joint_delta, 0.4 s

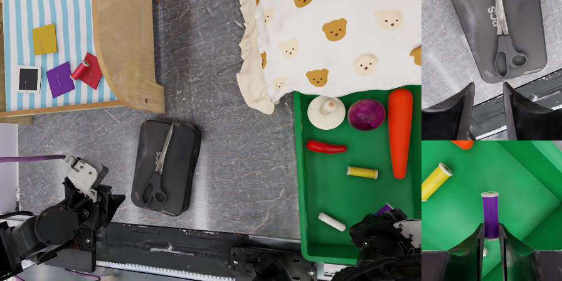R joints -61 66 32 -25 -7 -11, 135 -513 57, 37 -39 -85, -73 -68 0, 19. L joints -63 88 78 -57 -17 -33, 179 28 171, 42 -19 -89, -44 -90 -1, 35. Camera 301 -349 675, -1 29 -96, 1 -96 -29

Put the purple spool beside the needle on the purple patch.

R525438620307479462487 L489463454575490642501
